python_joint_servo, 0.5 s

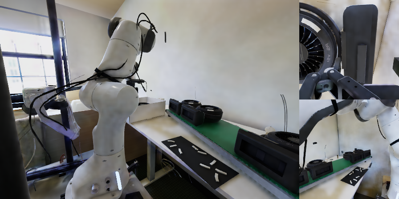R joints 25 26 43 -100 -20 116 -30, 298 557 173, -2 -5 -100, -96 -26 3, 86. Camera -75 -438 381, 48 85 -20, 87 -49 1
arm.servo_j([0.428, 0.448, 0.751, -1.753, -0.341, 2.025, -0.523])
arm.gripper.move(0.086)

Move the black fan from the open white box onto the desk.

arm.servo_j([0.422, 0.423, 0.746, -1.786, -0.326, 2.093, -0.530])
